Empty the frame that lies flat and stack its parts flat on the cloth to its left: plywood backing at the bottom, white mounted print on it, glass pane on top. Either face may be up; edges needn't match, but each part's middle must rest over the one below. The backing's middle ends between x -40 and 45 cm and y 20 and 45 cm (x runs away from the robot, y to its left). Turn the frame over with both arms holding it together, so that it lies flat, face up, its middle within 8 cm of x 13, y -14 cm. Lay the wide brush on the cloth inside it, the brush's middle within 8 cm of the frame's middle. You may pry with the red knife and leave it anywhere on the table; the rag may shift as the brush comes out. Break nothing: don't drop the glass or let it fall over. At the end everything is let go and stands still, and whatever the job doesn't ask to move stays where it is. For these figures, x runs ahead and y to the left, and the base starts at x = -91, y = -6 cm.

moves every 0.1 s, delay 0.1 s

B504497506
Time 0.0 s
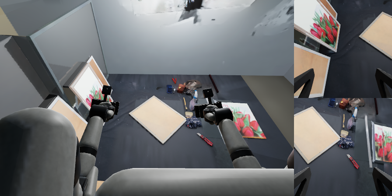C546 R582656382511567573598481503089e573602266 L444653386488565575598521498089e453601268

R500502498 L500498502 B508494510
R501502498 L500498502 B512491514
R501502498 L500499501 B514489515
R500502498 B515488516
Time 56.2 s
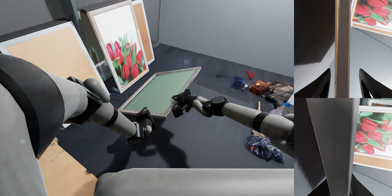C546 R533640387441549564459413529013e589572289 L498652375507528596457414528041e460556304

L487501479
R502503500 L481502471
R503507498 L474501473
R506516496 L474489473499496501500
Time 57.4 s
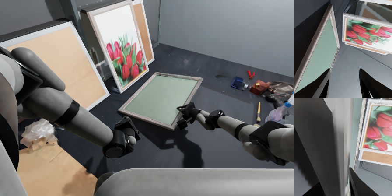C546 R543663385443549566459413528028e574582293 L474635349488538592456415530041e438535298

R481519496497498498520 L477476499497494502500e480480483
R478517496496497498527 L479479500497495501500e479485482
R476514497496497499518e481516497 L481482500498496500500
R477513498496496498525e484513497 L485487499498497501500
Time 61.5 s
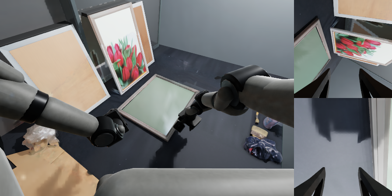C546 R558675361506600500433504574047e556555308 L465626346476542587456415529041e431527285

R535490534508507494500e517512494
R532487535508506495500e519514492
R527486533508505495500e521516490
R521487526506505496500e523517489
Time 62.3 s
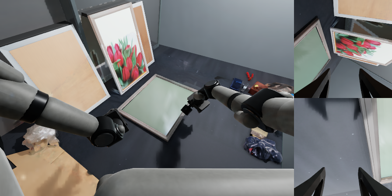C546 R573665383517597517441496581047e572567301 L465626346476542587456415529041e431527285

R482504478495499503500e523513483
R477507470494498504500e521511483
R475509464492497504500e519509483
R476510460491497504500e517508485
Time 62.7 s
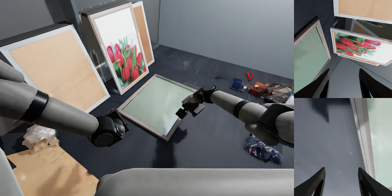C546 R563667374512599511438499578047e580572294 L465626346476542587456415529041e431527285

R478508461492498504500e515505486
R481506465492499503500e512504488
R488504473494499502500e509502491
R494501484497500502500e506500495
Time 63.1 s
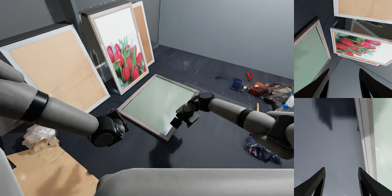C546 R553670360506600500434504575047e585574290 L465625346476542587456415529041e431527285

R499500493e503499497
R502499499
hold
hold
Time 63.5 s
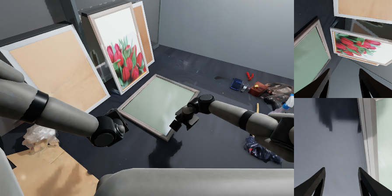C546 R552670357505600498434505575047e587575288 L465625346476542587456415529041e431527285

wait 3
B503495504
B505491509
B508487512
B509484513
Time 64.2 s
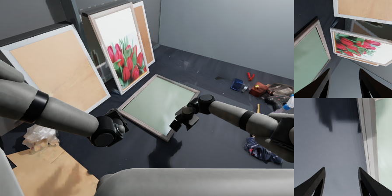C546 R552670357505600498434505575047e587575289 L465625346475542587456415528041e432527285

B510483514
B510483514
B510483514
B510484514
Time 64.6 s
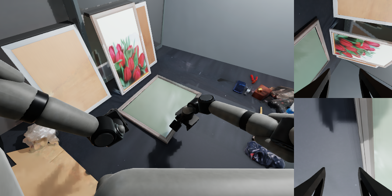C546 R551669360505600498434505575047e586573292 L464624349476542587456415529041e431526288

B510484514
B510484514
B510483514
B509483513
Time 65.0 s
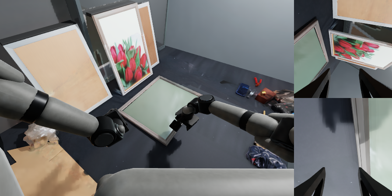C546 R553676358505600498434505575047e588581290 L466631347476542587456415529041e433533287

B509483513
B509483514
B510484514
B510484514
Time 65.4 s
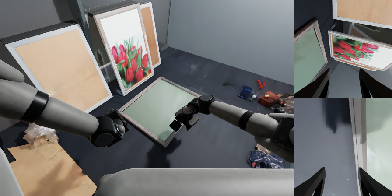C546 R552671357505600498434505575047e588575288 L465626345475542587456415528041e432527284

B510484514
B510483514
B510483514
B510483514
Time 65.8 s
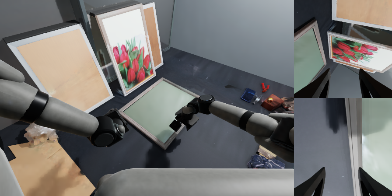C547 R553672359505600498434505575047e588576291 L466627347475542587456415528041e433529286

B509483513
B509484513
B509484513
B510484514
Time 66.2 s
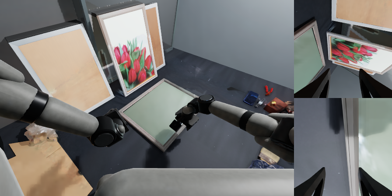C546 R552671359505600498434505575047e587575290 L465626347475542587456415528041e431528286

B510483514
B510483514
B510483514
B509483514
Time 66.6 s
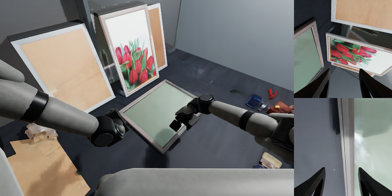C546 R556668359505600498434505575047e590572291 L468623349476542587456415529041e435525288

B509484514
B509484514
B509484514
B510483514
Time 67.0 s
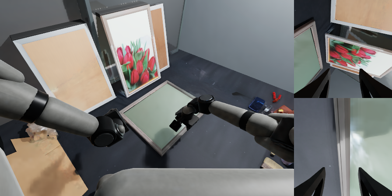C546 R554668362505600498434505575047e589572294 L467623350475542587456415528041e434525290

B510483514
B510483514
B507487509
B504492505
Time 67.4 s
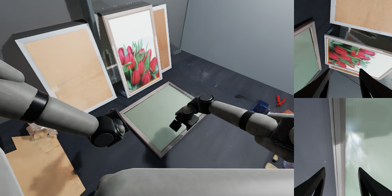C546 R554671360505600498434505575047e589576291 L467626347475542587456415528041e433528286

hold
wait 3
R500500500e499500500 L500500500e500500500
R500501500e499501500 L500501500e500501500
R500502499e500502500 L500502500e500502500
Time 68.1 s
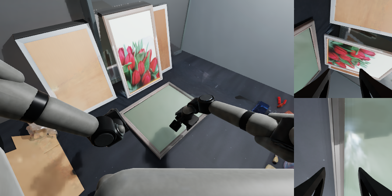C546 R555671357505600498435505576047e589575289 L468626347476542588456415529041e434528287

R500502499e500502500 Le500502500
R501503500e500502501 L500501500e501502500
R500502501e501503501 L500502500e501502500
R500502501e501503501 L500502500e501502500
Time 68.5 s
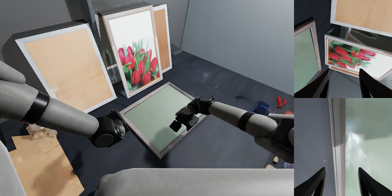C546 R555671357505600498435505576047e589575289 L467627347476542588456415529041e433528287

R499503500e502503501 L501502500e501502500
R500503499e502503502 Le501502499
R500503499e503503502 L501502500e501502499
R500503500e504503502 Le501502499
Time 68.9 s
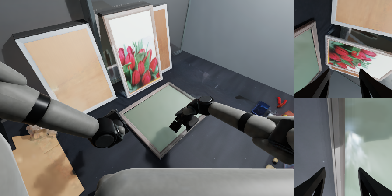C546 R555672357505600498435505576047e588576288 L468628347476542588456415529041e433529287

R500503500e504504502 L500502500e501502499
R499502500e505504502 L500502500e501502499
R499503500e505504502 L500502500e501502499
R499503500e506504503 L500502499e501502499
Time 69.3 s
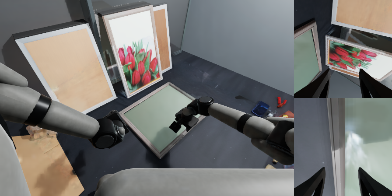C546 R555673357505600498435505576047e588577288 L467629347476542588456415529041e433531287

R500503499e507503503 L501501500e501502498
R500503499e508504503 L500502500e502502498
R500503500e508504503 Le502502498
Re508503503 Le502501498
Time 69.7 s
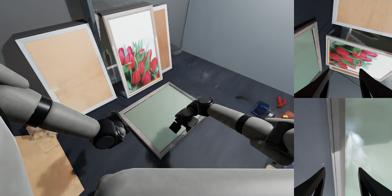C546 R555674357505600498435505576047e587578288 L468629347476542588456415529041e433531287

Re509502503 Le502500498
Re510502503 Le502500498
Re510502504 Le502500498
Re510502504 Le502500498
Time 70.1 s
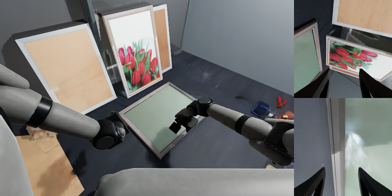C546 R555675357505600497435505576047e587578288 L468630347476542588456415529041e433532287

Re510501504
Re510501504
Re510501503
Re510501503
Re510501503
R501501499
R503503499
R504506497
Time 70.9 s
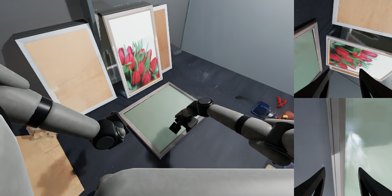C546 R555675357505600498435505576047e587579288 L468630347476542588456415529041e433532287

R504506497
R502503498
R501503500
R502505500
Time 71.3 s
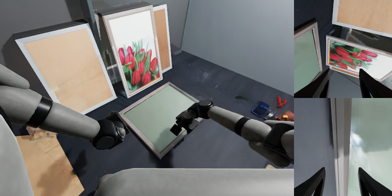C546 R557678356505600497435505576047e586579288 L468630347476542588456415529041e433532287

R502506499
R502507498
R501503499
R500503499
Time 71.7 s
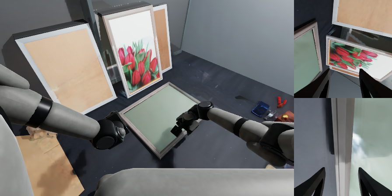C546 R557680356505600497435505576047e585580288 L468630347476542588456415529041e433532287

R500505500
R500507500
R500507499
R499503499
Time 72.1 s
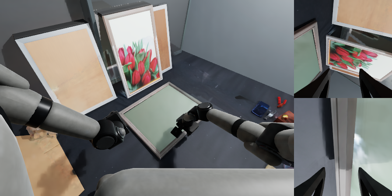C546 R558683356505600498435505576047e583581288 L468630347476542588456415529041e433532287

R499501500
R500501500
R500502501
R500502500
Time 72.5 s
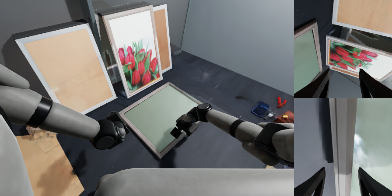C546 R558684356505600498435505576047e582581289 L468630347476542588456415529041e433532287

R500502500
R499502500
R500502500
R500502500
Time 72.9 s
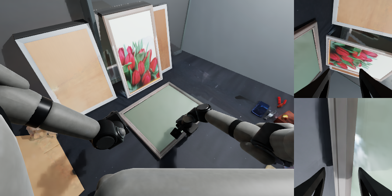C546 R558685356505600498435505576047e581581289 L468630347476542588456415529041e433532287

R500502500
R500500500
hold
hold
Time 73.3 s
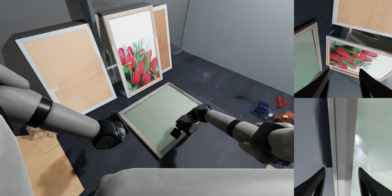C546 R557686356505600497435505576047e580582290 L468630347476542588456415529041e433532287

hold
R500499500
R500498500
R501498500500500500460
R499498500500500500460
R499498500500500500469
R499498500500500500477
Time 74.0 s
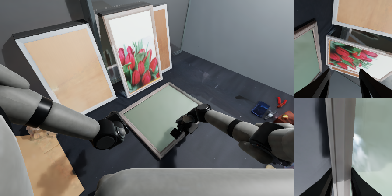C546 R557686356505600498435505576024e580582290 L468630347476542588456415529041e433532287

R499498500500500500477
R499498500500500500477
R499498500
R500498501
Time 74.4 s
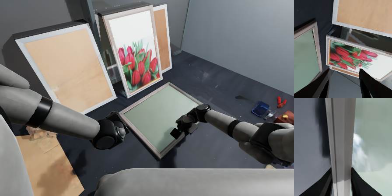C546 R557686356505600498435505576024e580582289 L468630347476542588456415529041e433532287

R499498501
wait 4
R500491500
R500482500
R503474501
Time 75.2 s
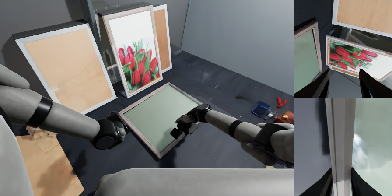C546 R557684355505600497435505576024e582581288 L468630347476542588456415529041e433532287

R509470502
R523480502
R538491503
R542498502
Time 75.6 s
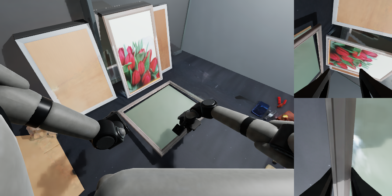C546 R560676354504600496434506575024e590578286 L468630347476542588456415529041e433532287

R540496503
R540494503
R538493503501500500490
R540492503
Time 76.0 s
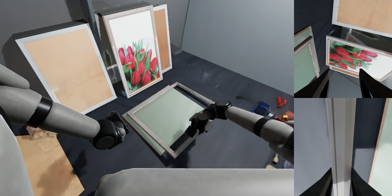C546 R575676352505600496434507575024e595575284 L468630347476542588456415529041e433532287

R541491501500501499490
R540491499
R539490499501501499490
R539490497500501499490
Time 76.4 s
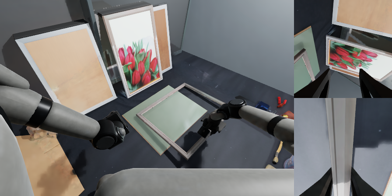C546 R589675350506600494434508575024e599572283 L468630347476542588456415529041e433532287

R539490497
R539489496500501498490
R538488494
R538488493
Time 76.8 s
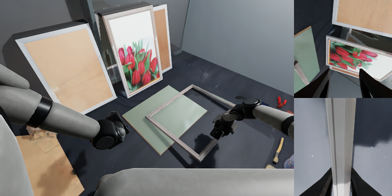C546 R603673346508599492434511575024e603568281 L468630347476542588456415529041e433532287

R538488491500501499490
R538488489499501498490
R536488488
R535486487500501498490
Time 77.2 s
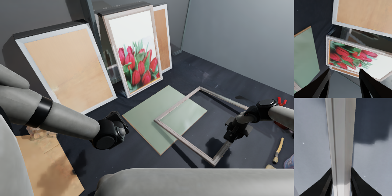C546 R616670340510599490434514574024e608565279 L468630347476542588456415529041e433532287

R536486484
R533488482499500498490
R527490479498500499490
R525490476498500499490
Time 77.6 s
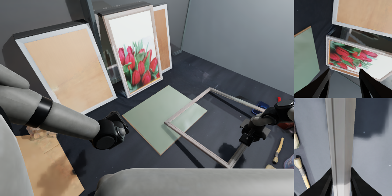C546 R630665333513599489436517575024e612560275 L468630347476542588456415529041e433532287

R526489476499500499490
R528490474499500498490
R526491473498500498490
R521493475
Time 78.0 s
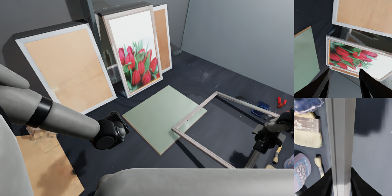C546 R639662323515598486436520574024e616555270 L468630347476542588456415529041e433532287

R514495484499501499490
R511498487
R509500488
R509501487500500499490
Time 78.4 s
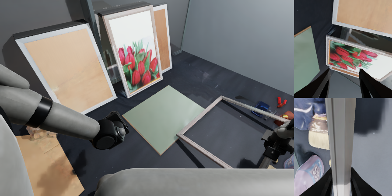C546 R644662316515597484436522574024e619552267 L468630347476542588456415529041e433532287

R511500489
R508499493
R507499495
R508498495
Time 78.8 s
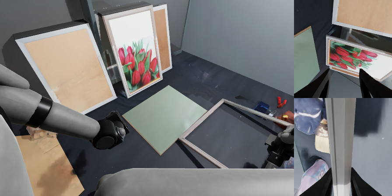C546 R645663311516597483437523574024e619551265 L468630347476542588456415529041e433532287

R508499493500500499490
R507499494
R506498496
R505498498
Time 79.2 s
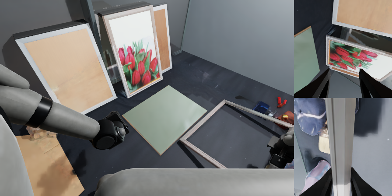C546 R647663309516597483437523574024e620551264 L468630347476542588456415529041e433532287

R505498499
R504498500
R504498500
R504498500
R504498500
R503498500
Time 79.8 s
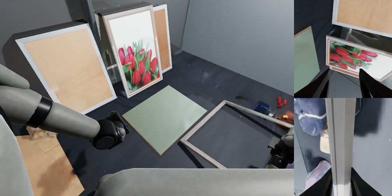C546 R647663308516597483437523574024e620550264 L468630347476542588456415529041e433532287

R503498500
R502499501
hold
hold
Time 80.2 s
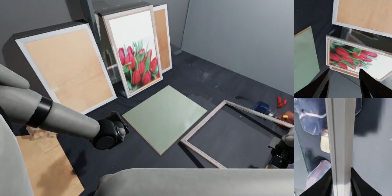C546 R648663308516597483436524574024e620551264 L468630347476542588456415529041e433532287

R500508502
R500517503499499500490
R498513504499499499490
R493510500497499500490
R493505501497500499490
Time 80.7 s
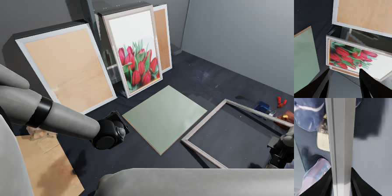C546 R649667311518597484437523574024e618554266 L468630347476542588456415529041e433532287

R491503503497500498490
R489501506497500498490
R486501508497500499490
R483500510498500499490
